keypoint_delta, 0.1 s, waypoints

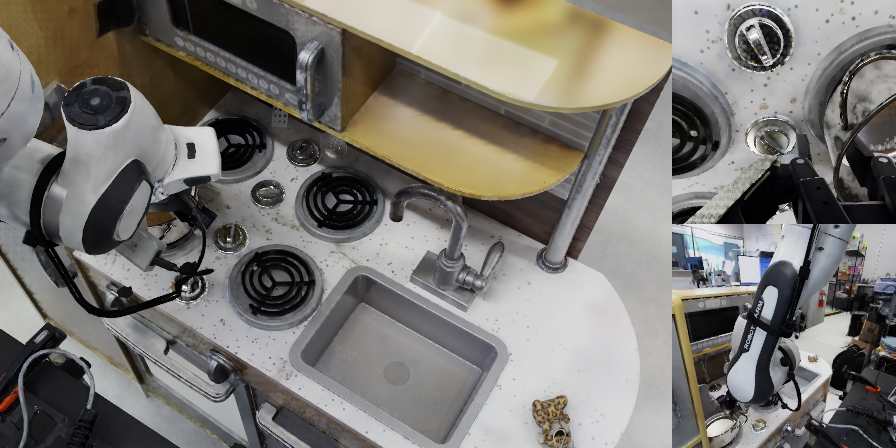R -207 927 620, 9 97 24, -80 -7 59, 30. Camera 990, 0 84 55, 100 0 0

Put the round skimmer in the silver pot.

R499497497504500498497499503
